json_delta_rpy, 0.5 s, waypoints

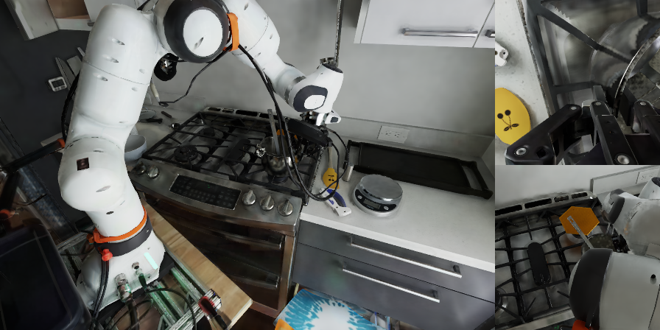R 620 -123 125, -4 19 -98, -18 96 19, 20. Camera -77 -520 656, 58 56 -59, 68 -73 -2

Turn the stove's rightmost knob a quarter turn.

{"arm": {"position": {"x": -7.9, "y": -13.6, "z": 37.6}, "rotation": {"roll": -0.8, "pitch": 0.2, "yaw": 0.2}, "grip": 0.40}}
